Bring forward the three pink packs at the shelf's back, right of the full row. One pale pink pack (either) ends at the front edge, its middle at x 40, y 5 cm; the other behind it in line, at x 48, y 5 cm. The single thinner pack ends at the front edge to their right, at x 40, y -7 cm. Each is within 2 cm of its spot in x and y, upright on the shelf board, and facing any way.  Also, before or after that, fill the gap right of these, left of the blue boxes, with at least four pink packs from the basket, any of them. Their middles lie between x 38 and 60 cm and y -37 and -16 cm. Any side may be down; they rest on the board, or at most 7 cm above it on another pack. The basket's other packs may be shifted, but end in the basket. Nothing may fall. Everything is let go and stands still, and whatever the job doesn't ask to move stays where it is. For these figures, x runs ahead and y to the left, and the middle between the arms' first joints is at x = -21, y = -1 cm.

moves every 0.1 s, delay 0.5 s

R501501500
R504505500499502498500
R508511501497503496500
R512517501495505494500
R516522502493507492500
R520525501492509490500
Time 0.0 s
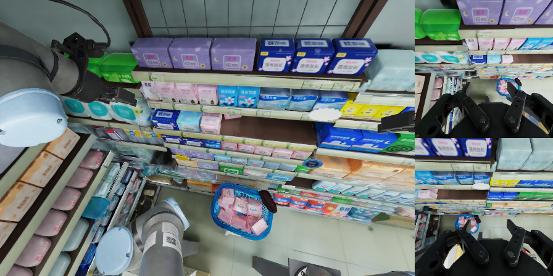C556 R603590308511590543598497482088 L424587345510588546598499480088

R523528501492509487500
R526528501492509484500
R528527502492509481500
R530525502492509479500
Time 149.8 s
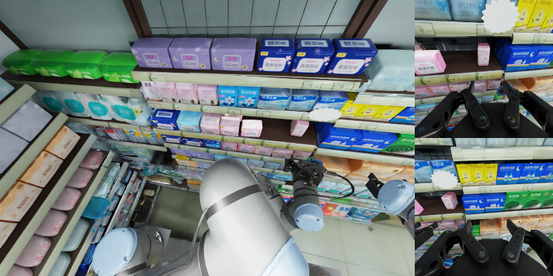C556 R641656304526542587596500471087 L586679336533543584594494467071

L428621508481482479500
L421618498480480478500
L417612487480479478500
L417604476480478478500
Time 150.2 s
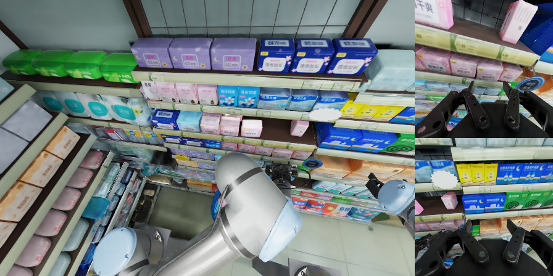C556 R641656304526542587596500471087 L573714346530551581594471483071

L419594466481478479500
L423582459482478480500
L429570454483479482500
L438557453485481484500
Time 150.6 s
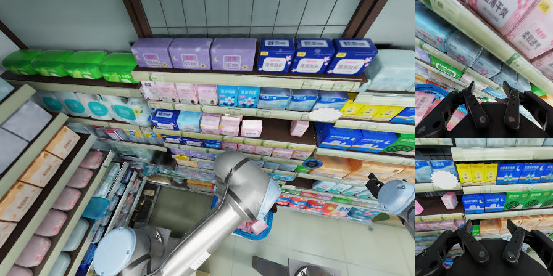C556 R641656304526542587596500471087 L547758348527562574583446514071

L448545454487483486500
L459534460489486488500
L470524468492489491500
L482514480495493495500
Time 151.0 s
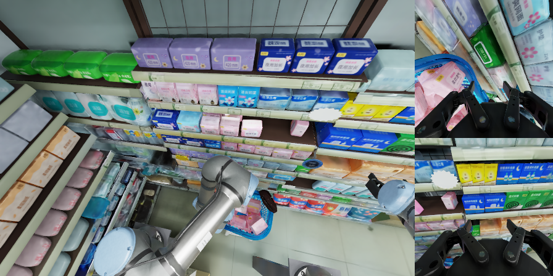C556 R641656304526542587596500471087 L518791336526571565558434549071

L492506490498497498500
L498502498
hold
hold
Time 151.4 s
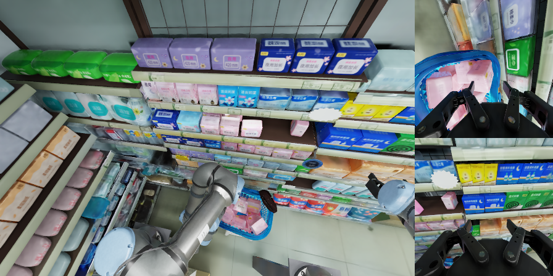C556 R641656304526542587596500471087 L500806321526577559534436569071

hold
L500505503500498501517
L502510506500496501517
L503513508500495501517
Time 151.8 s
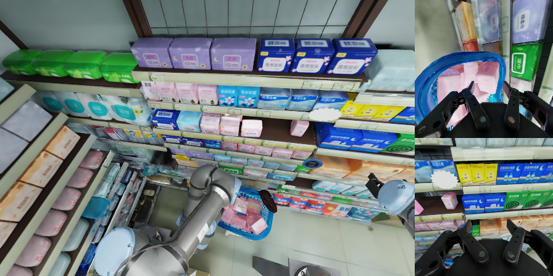C556 R641656304526542587596500471087 L497809317526578557529437572071

L504513508501496501505
L503512507501497501500
L503511506501497501500
L502508505500497501500
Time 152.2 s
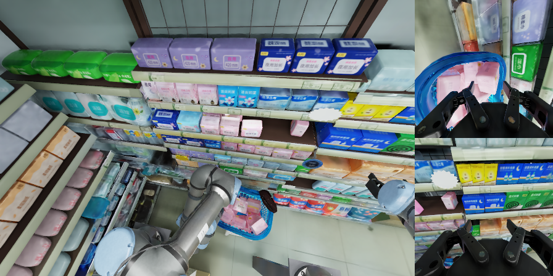C556 R641656304526542587596500471087 L497810318525578558528437572077

L501508504
L501507504
L502507505
L501506504
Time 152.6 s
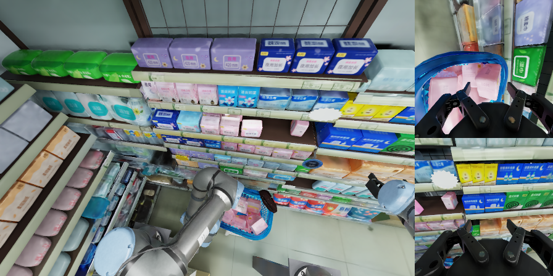C556 R641656304526542587596500471087 L498814321521577560525437573088

L501506504
L501505503
L501505503
L500504502
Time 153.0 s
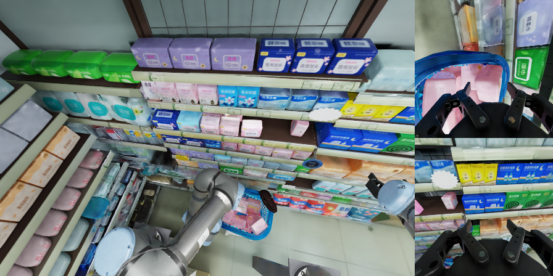C556 R641656304526542587596500471087 L499817323520577560524437574088

L500504502
L500504502
L500504502
L500503502
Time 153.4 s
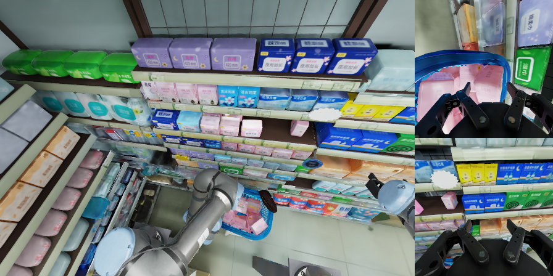C556 R641656304526542587596500471087 L500819324520577560524437574088

L500503501
L500503501
L500503501
L501503501
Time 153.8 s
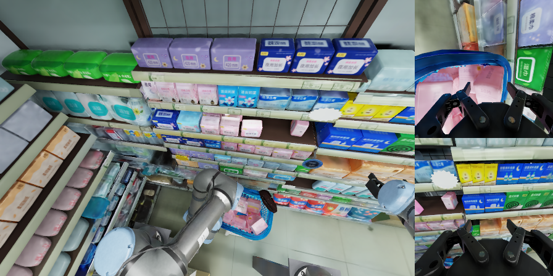C556 R641656304526542587596500471087 L500820325520577560524437574088

L501503501
L500503501
L500502501
L500502501
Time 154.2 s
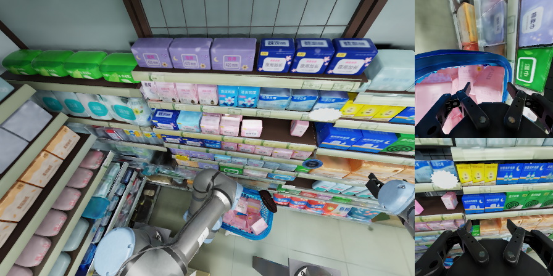C556 R641656304526542587596500471087 L500821326520577560524437574088

L500503501
L500503501
L500502500
hold
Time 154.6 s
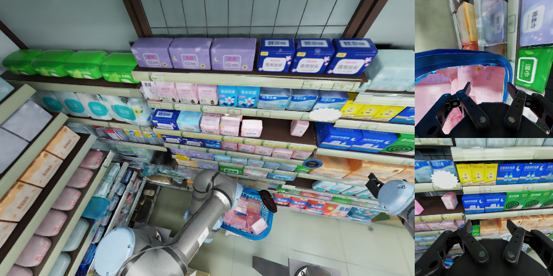C556 R641656304526542587596500471087 L500822327520577560524437574088

hold
hold
L500500500500500500460
L500500500500500500460
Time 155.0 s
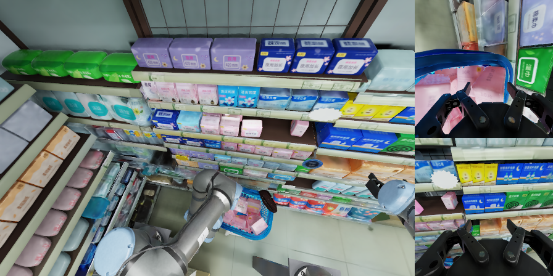C556 R641656304526542587596500471087 L500822327520577560524437574088

L500500500500500500460
L500500500500500500460
L500500500500500500460
L500500500500500500460
L500500500500500500460
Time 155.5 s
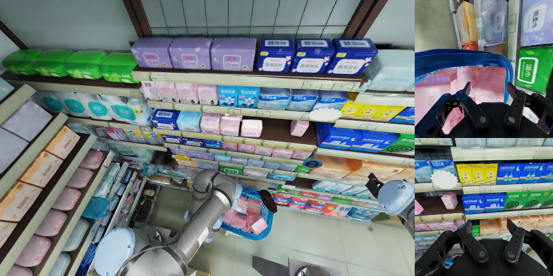C556 R641656304526542587596500471087 L500822327519577560524437574081

hold
hold
hold
hold
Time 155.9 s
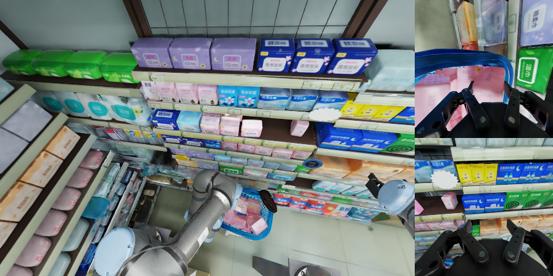C556 R641656304526542587596500471087 L500822327520577560524437574072

L500494500
L500488500
L500483500
L501482502
L501482502501500500460
L501483502501500500460
L501483501500500500460
L501483501500500499460
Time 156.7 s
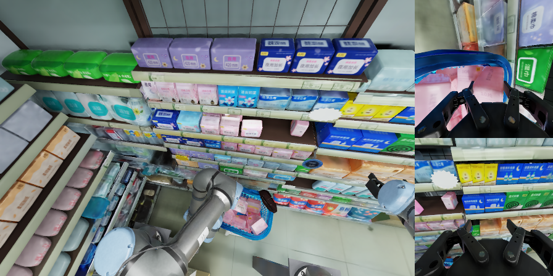C556 R641656304526542587596500471087 L500820327519578560524437574070

L502482502
L501483502
L501482502
L501483502
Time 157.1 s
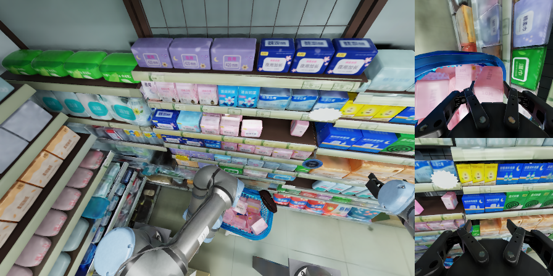C556 R641656304526542587596500471087 L500814327519578560524437574067

L501489502
L501495502
L501498502
L501499501
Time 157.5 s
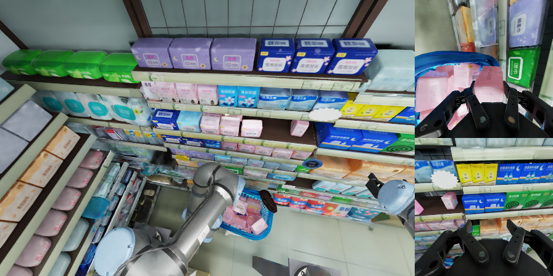C556 R641656304526542587596500471087 L500809327520578560524437574067

L501499501
hold
hold
L502497502501501501490
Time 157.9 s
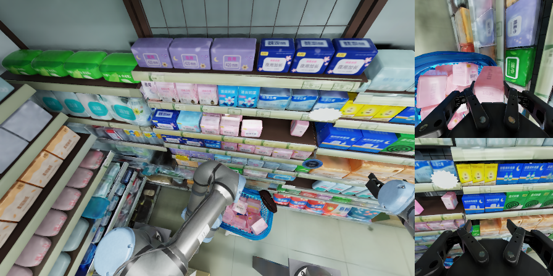C556 R641656304526542587596500471087 L500805327520577560524437574067

L507491507502503503490
L514482513505506505490
L521473518508510508490
L528463521510514511490
L535454523512516514490
L541444524514518515490
L546436522516519517490
L549427519517520519490
L552419514518520520490
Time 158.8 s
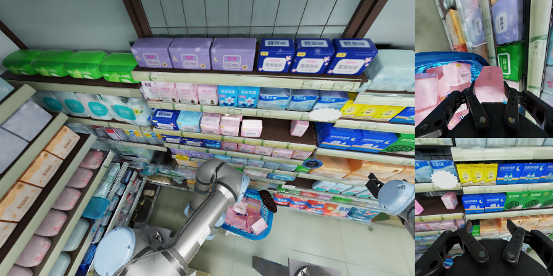C556 R641656304526542587596500471087 L506798332520574564535434566066

L553413509519520521490
L553408503519519521490
L550405496519518522490
L546403489519516522490
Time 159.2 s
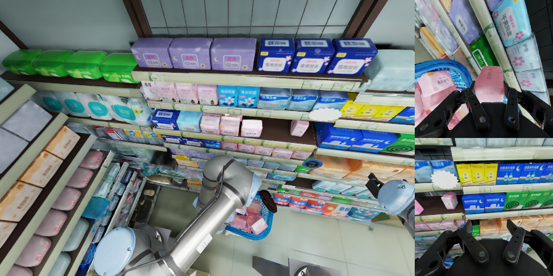C556 R641656304526542587596500471087 L521777341522566572561433543066

L542404483519515521490
L537405479518514520490
L530409476517512519490
L524414473516510518490
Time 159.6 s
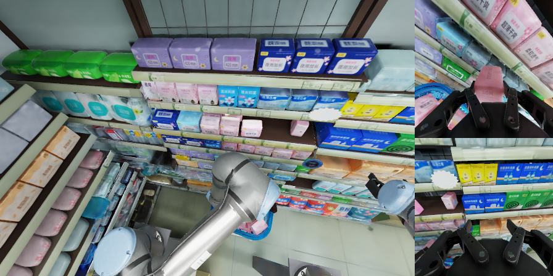C556 R641656304526542587596500471087 L541745344525553581584446510065

L519422472515509517490
L514431473513507515490
L509441476511506513490
L505452479508504510490
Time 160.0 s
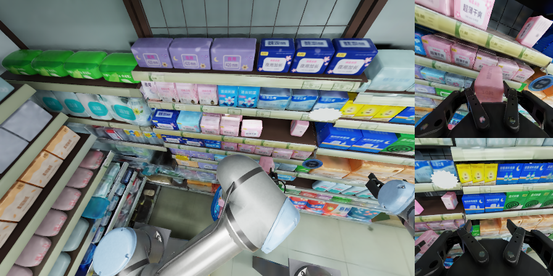C556 R641656304526542587596500471087 L555709338529540587594471482065

L503465484506503507490
L502479490504502504490
L501492496
L500497499
